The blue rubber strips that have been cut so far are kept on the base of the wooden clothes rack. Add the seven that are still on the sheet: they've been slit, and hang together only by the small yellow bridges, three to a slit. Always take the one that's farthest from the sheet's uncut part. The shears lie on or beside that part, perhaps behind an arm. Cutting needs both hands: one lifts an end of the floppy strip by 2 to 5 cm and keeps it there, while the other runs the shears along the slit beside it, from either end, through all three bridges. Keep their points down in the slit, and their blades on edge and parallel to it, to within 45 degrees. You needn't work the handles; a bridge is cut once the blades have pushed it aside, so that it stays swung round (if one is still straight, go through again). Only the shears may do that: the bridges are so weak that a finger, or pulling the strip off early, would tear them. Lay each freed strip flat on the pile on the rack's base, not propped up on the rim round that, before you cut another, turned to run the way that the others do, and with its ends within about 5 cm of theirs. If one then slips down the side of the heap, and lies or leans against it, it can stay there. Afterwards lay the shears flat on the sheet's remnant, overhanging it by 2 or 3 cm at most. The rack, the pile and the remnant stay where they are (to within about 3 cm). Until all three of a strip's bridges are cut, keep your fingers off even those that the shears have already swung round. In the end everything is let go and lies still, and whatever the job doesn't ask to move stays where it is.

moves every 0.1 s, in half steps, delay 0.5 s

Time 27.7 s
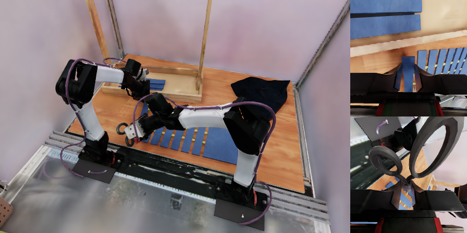C550 R454673375414552500458430558026 L464696440540583540591469473036

R502504494
R502504494
R502502497
hold
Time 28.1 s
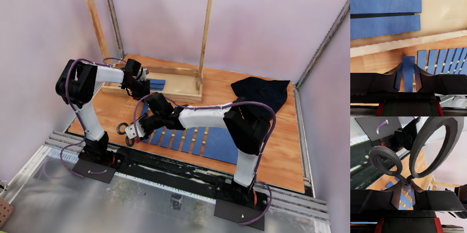C550 R454673375414551499458430558026 L464696440540583540591469473036

hold
R504504508
R505504514
R503504512
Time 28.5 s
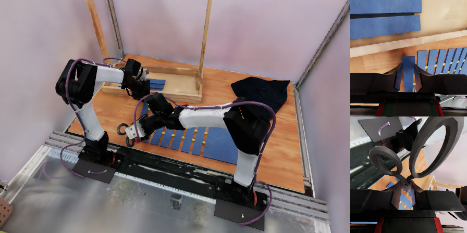C550 R454674374414552498457431558026 L464696440540582540591469473036

R503504510
R498504506
R498504503
R498502509
R499500514
R499498514
